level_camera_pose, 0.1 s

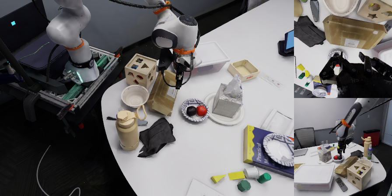R 163 687 636, 3 100 0, 16 0 99, 67. Camera 834, 0 79 62, 100 0 0
R541672409503600500516500599067

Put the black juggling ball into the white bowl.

R549677398500600500506500600067
